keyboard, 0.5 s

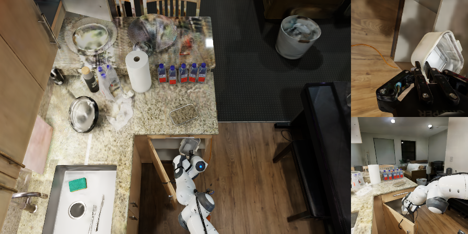R 128 1920 639, -13 87 47, -22 -49 84, 11. Camera 1585, 0 89 46, 100 -1 0

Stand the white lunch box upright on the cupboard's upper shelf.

> f11 w11 x11
